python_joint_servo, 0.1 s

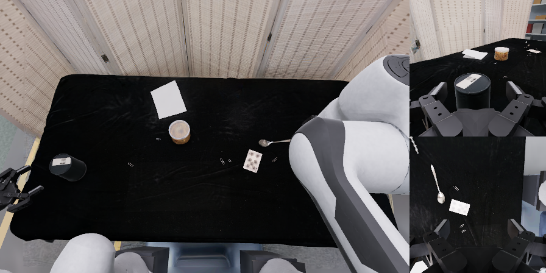R joints 0 -41 -1 -154 0 112 46, 327 -250 320, 0 1 -100, -100 3 0, 85. L joints 78 34 0 -120 -55 85 114, 289 578 133, 68 -71 -18, -72 -69 0, 85. Camera 133 -9 861, 41 2 -91, 4 -100 -1
right.servo_j([-0.004, -0.724, -0.011, -2.686, 0.005, 1.963, 0.805])
right.gripper.move(0.085)
left.servo_j([1.356, 0.597, 0.000, -2.093, -0.960, 1.485, 1.988])
left.gripper.move(0.085)

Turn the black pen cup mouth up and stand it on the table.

left.servo_j([1.353, 0.600, -0.003, -2.093, -0.961, 1.491, 1.987])
